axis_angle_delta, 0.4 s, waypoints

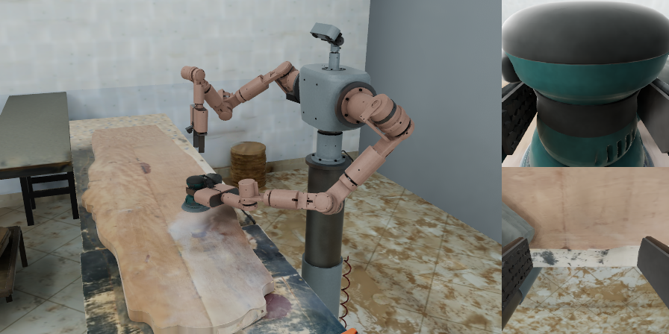R 434 -414 202, 4 0 -100, 1 -100 0, 82. L 519 -148 115, 39 -92 -10, -92 -39 0, 65. Camera 949 1673 886, -32 -88 -34, -94 34 0

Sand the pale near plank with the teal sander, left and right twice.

left position: -0.1 -0.5 0.0; rotation: 0.40 0.88 0.25 0.2; gripper: 2.4
